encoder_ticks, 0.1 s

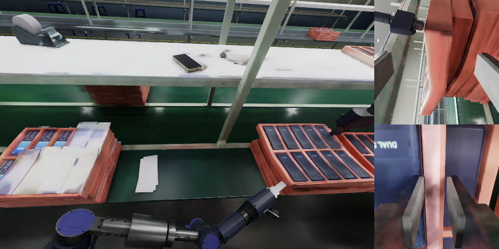R joints 143 -46 -56 -51 0 111 -38, 604 -773 237, 11 0 -99, 2 -100 1, 18. L joints 42 103 9 -57 64 37 -39, 350 -331 231, 44 -90 -4, -9 -1 -100, 64. Camera 203 37 754, 67 -8 -74, -6 -100 5
3673,1526,1406,1470,2050,3310,1611,18,2525,3222,2151,1402,2780,2464,1604,64

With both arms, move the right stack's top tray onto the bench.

3667,1520,1412,1460,2053,3315,1618,9,2527,3224,2151,1403,2777,2466,1609,64
